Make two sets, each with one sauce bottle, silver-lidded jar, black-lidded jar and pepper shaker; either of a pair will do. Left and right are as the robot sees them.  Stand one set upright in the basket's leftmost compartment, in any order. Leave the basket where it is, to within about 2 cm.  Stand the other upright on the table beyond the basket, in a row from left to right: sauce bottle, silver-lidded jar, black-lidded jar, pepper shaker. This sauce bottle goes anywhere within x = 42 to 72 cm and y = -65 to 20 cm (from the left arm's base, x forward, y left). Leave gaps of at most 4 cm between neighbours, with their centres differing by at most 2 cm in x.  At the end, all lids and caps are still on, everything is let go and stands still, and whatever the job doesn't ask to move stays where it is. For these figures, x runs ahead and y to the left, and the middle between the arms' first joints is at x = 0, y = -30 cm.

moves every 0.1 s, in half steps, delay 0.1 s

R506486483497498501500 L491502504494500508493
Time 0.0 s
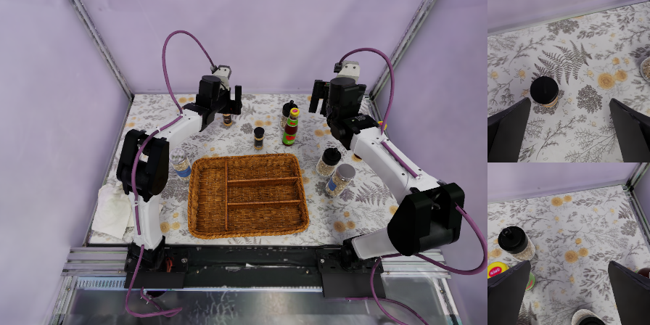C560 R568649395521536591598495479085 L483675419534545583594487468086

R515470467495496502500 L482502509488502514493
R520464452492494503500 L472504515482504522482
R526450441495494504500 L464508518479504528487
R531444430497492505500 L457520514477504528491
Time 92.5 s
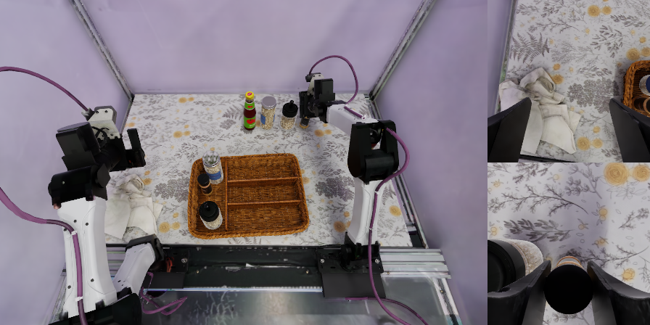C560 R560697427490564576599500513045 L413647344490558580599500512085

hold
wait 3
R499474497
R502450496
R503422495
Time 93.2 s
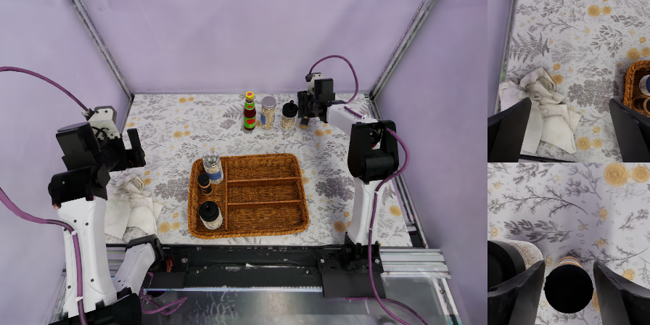C560 R560696427490564576599500513053 L413647344490558580599500512085

R505398494
R510386485
R515376479500502500500
R525378468500504500500
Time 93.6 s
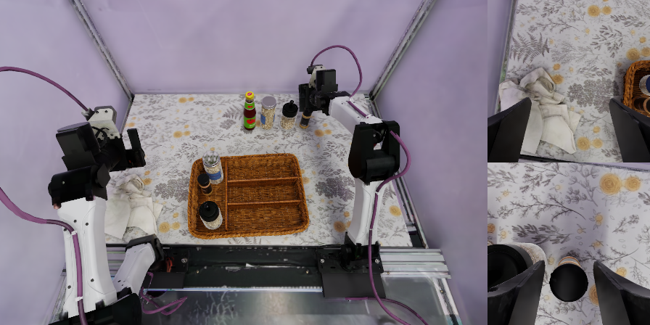C560 R560687428490564576599500513053 L413647344490558580599500512085

R534384464500506500500
R547398452498508499500
R551406448498510499500
R559416442498512499500
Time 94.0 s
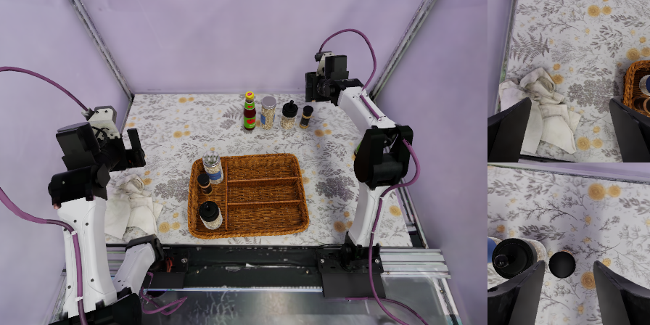C560 R564672425492564577599500511053 L413647344490558580599500512085

R560418439500512500500
R565428434500512500500
R569440430498514499500
R570462424496514500500
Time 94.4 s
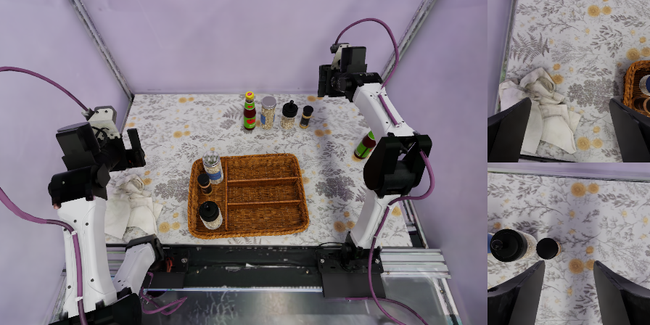C560 R572660418496562578600500505053 L413647344490558580599500512085

R571478422493516501500
R571490422491516500500
R571490422493516501500
R571492422496518500505
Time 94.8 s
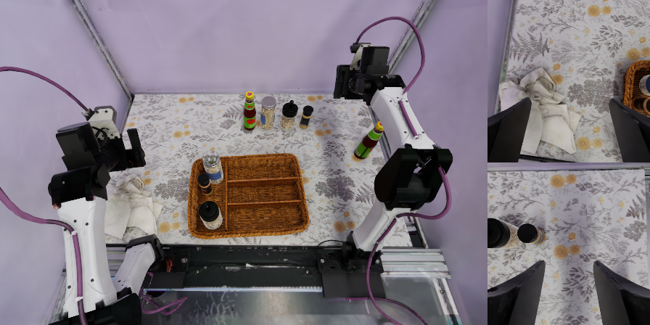C560 R583655409503562578600500497053 L413647344490558580599500512085

R571494422496518500505
R570498424496520500500
R569500425496520500500
R567512426496520500500
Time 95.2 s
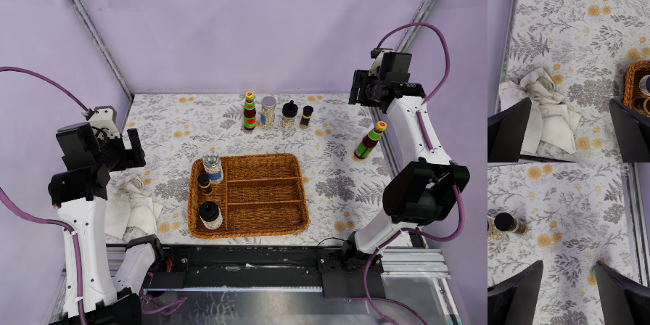C560 R594653399510562578599500488057 L413647344490558580599500512085

R565520430495520502500
R545518447497514501500
R540516457497512501500
R533516465500510500500
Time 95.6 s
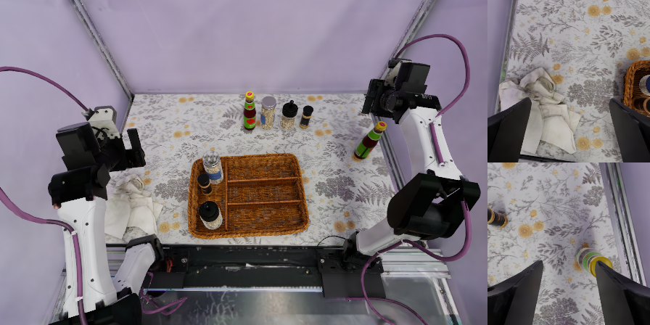C560 R604654390517564575598500478057 L413647344490558580599500512085

R533514465500512500500
R532512467502510501500
R521504477503508499500
R516504481503506499500
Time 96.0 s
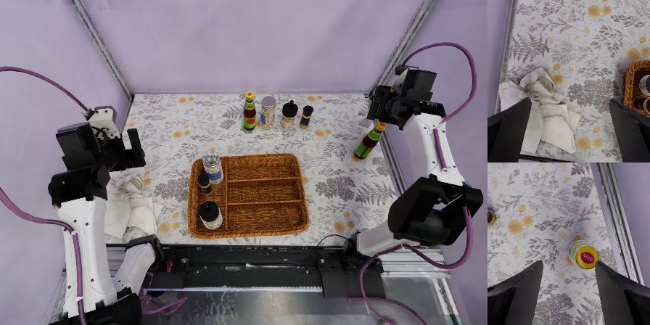C560 R609657386520565573596500474057 L413647344490558580599500512085

R514508485
R515512483502506501500
R516514481502506501500
R516512481503506499500
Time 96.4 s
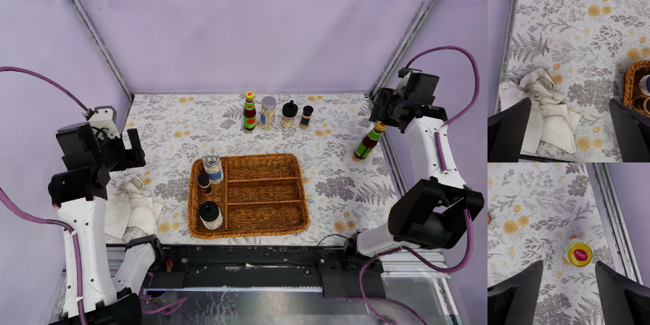C560 R610658384522564573596500472057 L413647344490558580599500512085

R515508483503506499500
R512506486
R510502489
R505502489
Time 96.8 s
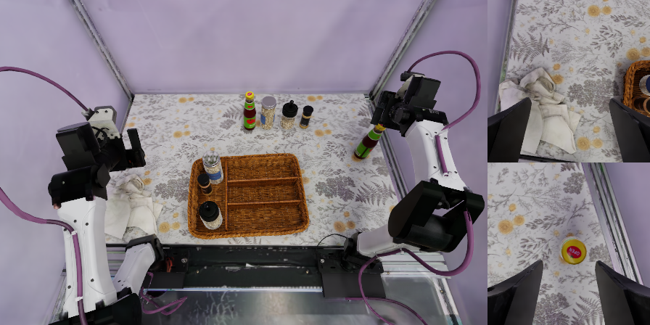C560 R612659383523564573595500470057 L413647344490558580599500512085

R505502491
R505502491
R503502490
R502502492
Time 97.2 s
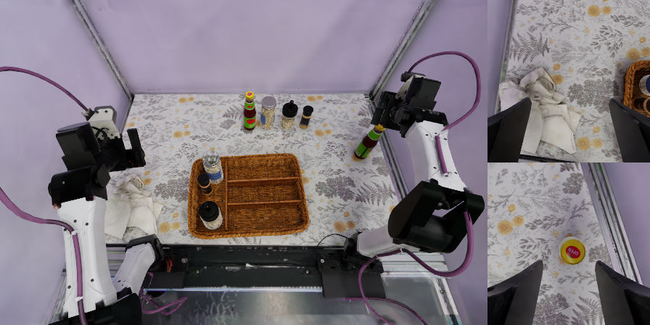C560 R612660383524564573595500470057 L413647344490558580599500512085

R503500495
hold
hold
hold
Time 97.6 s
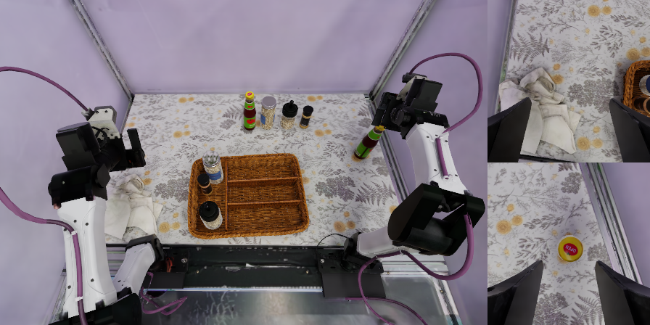C560 R613659382524563573595499469057 L413647344490558580599500512085

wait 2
R502518510
R506534519
R510554530
R512568538
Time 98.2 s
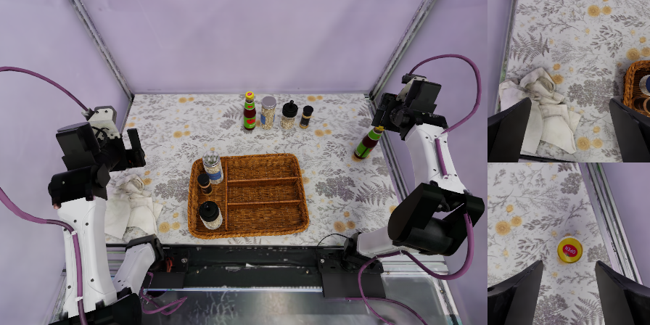C560 R613661382525563574595499469057 L413647344490558580599500512085

R514574543
R515572541
R513552536
R511540531
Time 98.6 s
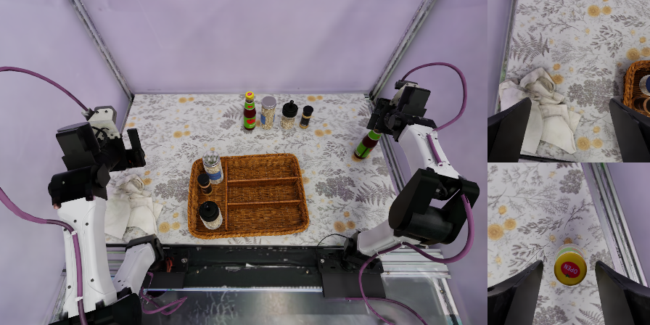C560 R614671387524564573595500469057 L413647344490558580599500512085

R509526522500500500496
R506518514
R504518509497500501490
R504516506497500501493
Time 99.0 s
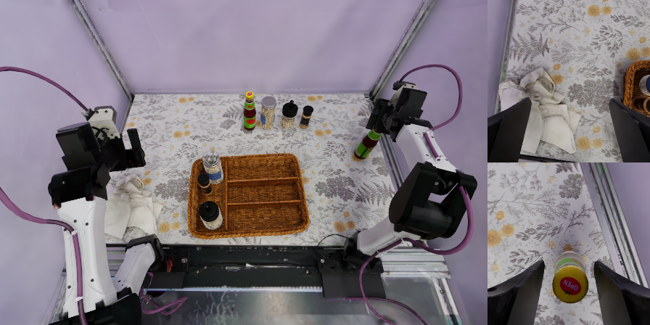C560 R615673389525563574595500469053 L413647344490558580599500512085

R502516505497500501489
R503516504497500501494
R501516503496500500470
R502512501497500501474
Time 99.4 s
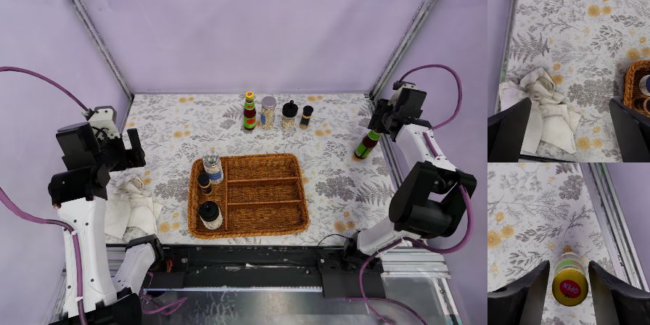C560 R616673390525563574595500469039 L413647344490558580599500512085

R500506500497500501482
R500504500497500501487
R500504500497500501487
R500504500497500501487
R498484499
R498466499
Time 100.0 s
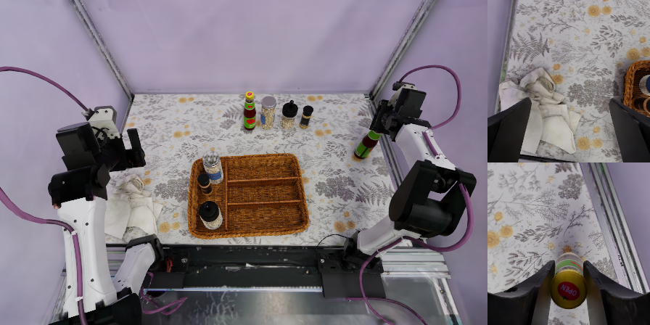C560 R616674390525563574595500469030 L413647344490558580599500512085

R499440497
R498414495
R497400496
R500388504512500495490
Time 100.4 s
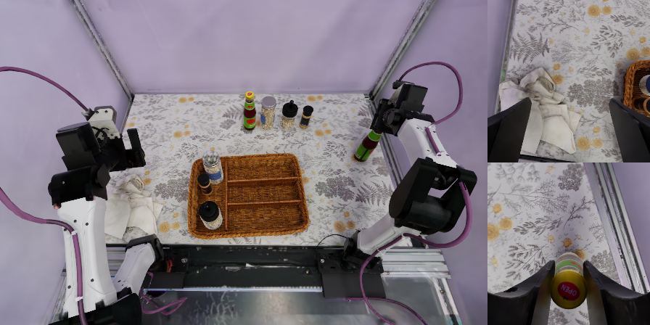C560 R615673388523569568595500469030 L413647344490558580599500512085

R504394513519500494490
R505408516522500493490
R503422515522500493490
R505426516522500493490
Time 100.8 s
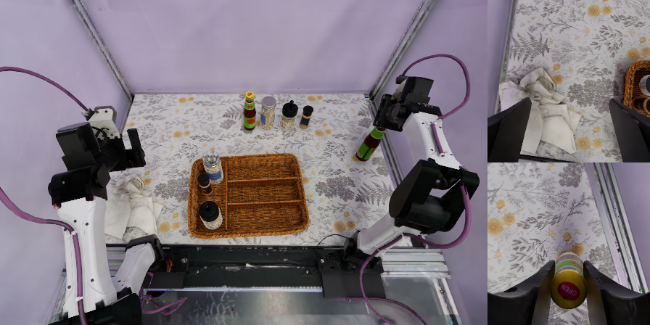C560 R615669387522572566595500469030 L413647344490558580599500512085

R506424519522500491490
R507422522524500492490
R505424521524500492490
R504432518522500493490
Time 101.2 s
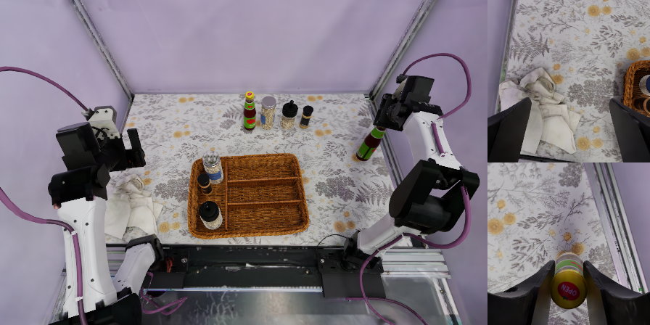C560 R615667388522571567595500469030 L413647344490558580599500512085

R503446511517500493490
R501460507513500496490
R500474504508500497490
R500490504
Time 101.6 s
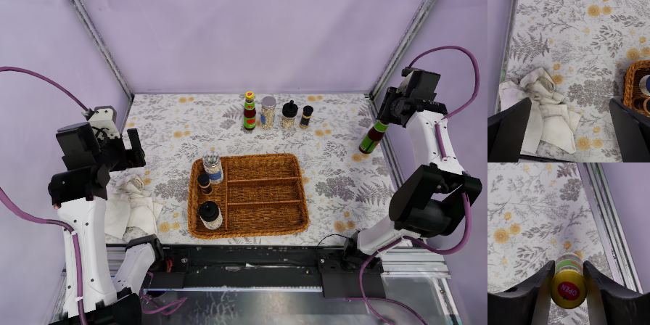C560 R616661389524565572595500469030 L413647344490558580599500512085

hold
R499506502
R499508502
R499508502
R499508502
R502508501
R502508501
R502506501
R500506500
R500506500
R490492497500498500490
R479478494500496500490
R463470485500492500490
R447464477500488500490
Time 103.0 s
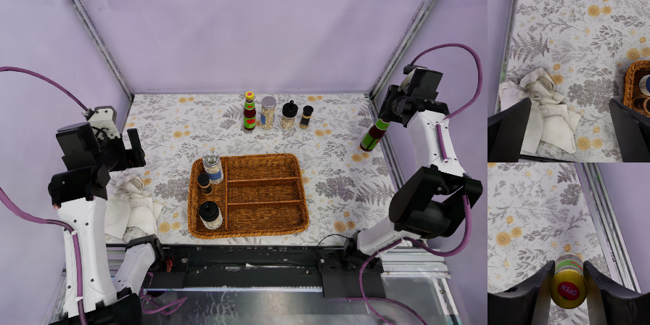C560 R616659390524564573595500469030 L413647344490558580599500512085

R422466467497482501490
R407466457497480501490
R400472449497478501490
R399484446497476501490
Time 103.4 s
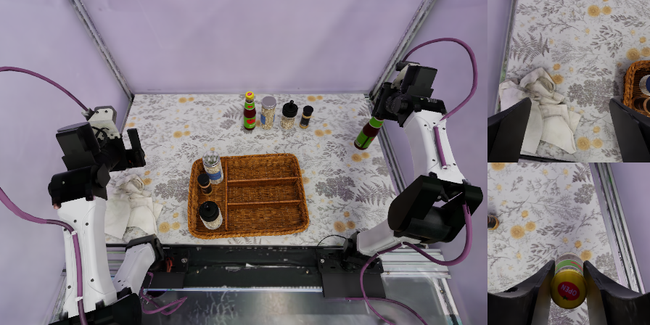C560 R606653388519563576597500476030 L413647344490558580599500512085

R403502444495476502490
R406520443490476502490
R405528445486474502490
R405528445486474502490
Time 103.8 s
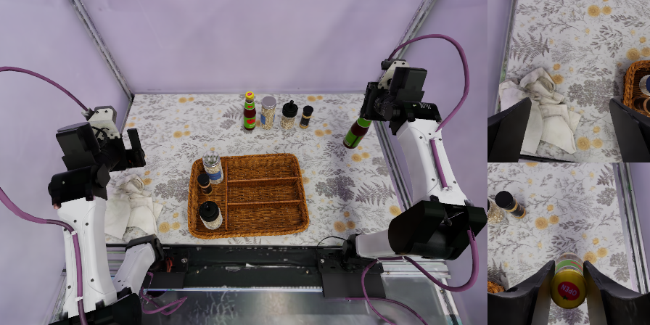C560 R592648383510560580599499488030 L413647344490558580599500512085

R405526445488472501490
R406524443490472502490
R410524443491472500490
R409524445489470499490
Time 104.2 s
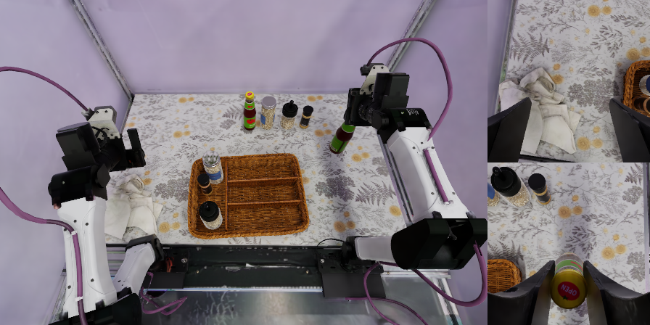C560 R577647378499560580600499502030 L413647344490558580599500512085

R408526446489470499490
R410528447487470498490
R411532446487470498490
R414532445487470498490
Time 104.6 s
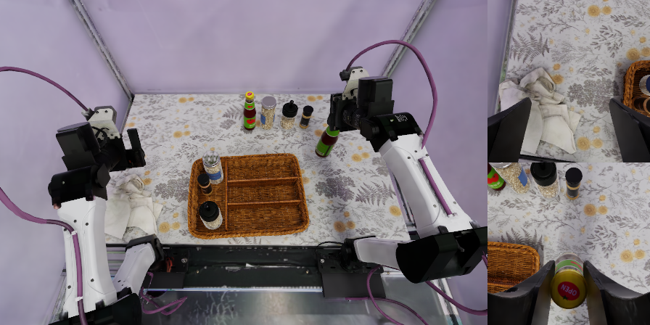C560 R563646373487560579598499518030 L413647344490558580599500512085

R415532446487470498490
R415530446488470496490
R415530446490468497490
R417530447490470497490
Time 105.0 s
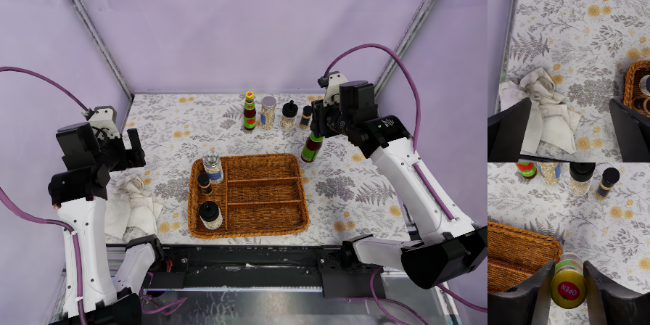C560 R549646368474561575594499533030 L413647344490558580599500512085

R417528447490470497490
R417528447490470497490
R418528449491470495490
R417526451491470495490
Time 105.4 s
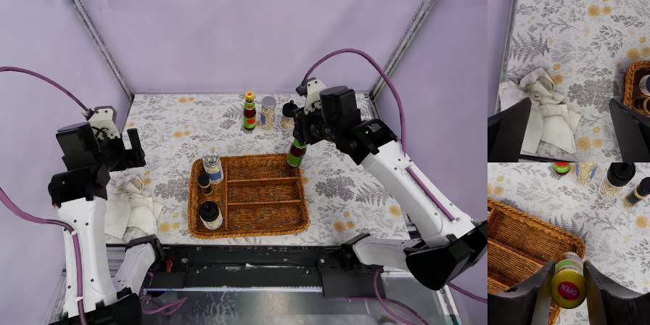C560 R535646362463561570588499548030 L413647344490558580599500512085

R417526455491470495490
R414526461491472495490
R413520464493472496490
R408512464495472497490
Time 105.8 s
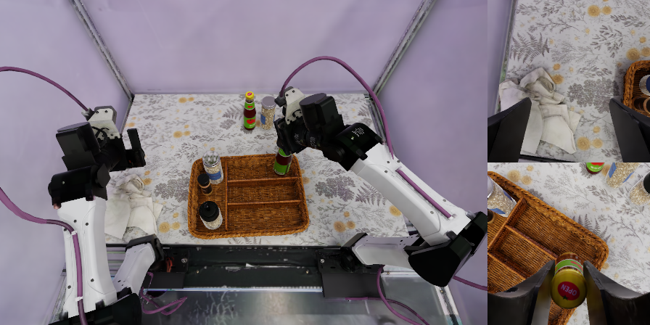C560 R522648355453563563580499561030 L413647344490558580599500512085

R410506465496472498490
R408504464498474499490
R408506464498474499490
R410506465498476499490
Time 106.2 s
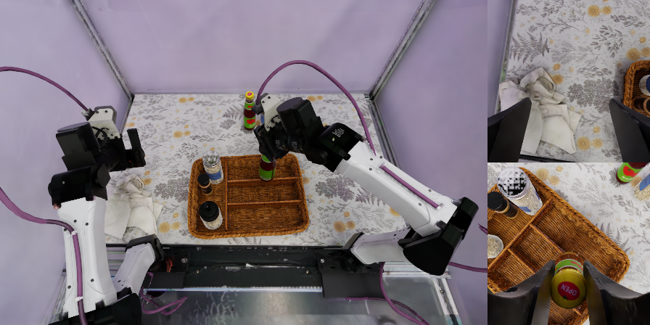C560 R509649350445563555570499571030 L413647344490558580599500512085

R409506467498476499490
R408504469497478501490
R407504466497478501490
R405504465497478501490
